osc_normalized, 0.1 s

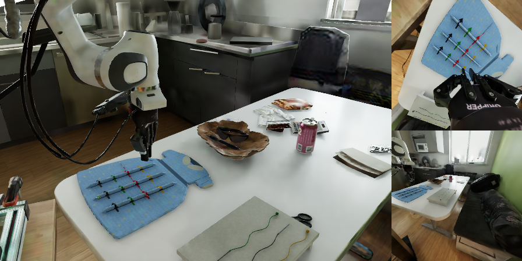R 411 250 124, -3 0 -100, 60 80 -2, 20. Camera 277 -510 572, 32 84 -44, 93 -36 0

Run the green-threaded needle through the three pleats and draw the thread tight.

[0.015, -0.045, -0.001, 0.003, 0.000, 0.028, 0.56]
